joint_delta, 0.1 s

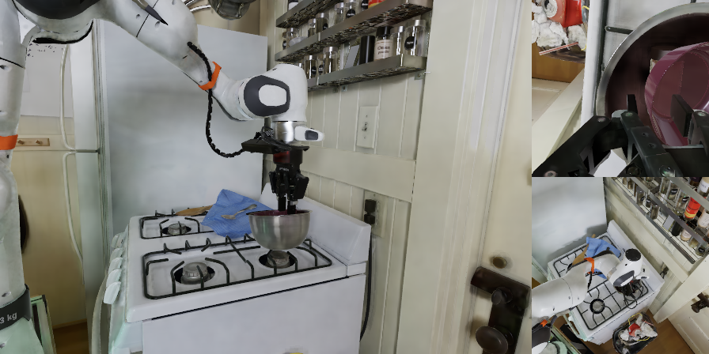R joints 5 10 -17 -113 1 122 -4, 580 -121 139, 0 -3 -100, 15 99 -3, 36. Camera 62 -640 340, 64 75 -16, 76 -65 4

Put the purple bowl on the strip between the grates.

R495514502491512525490499
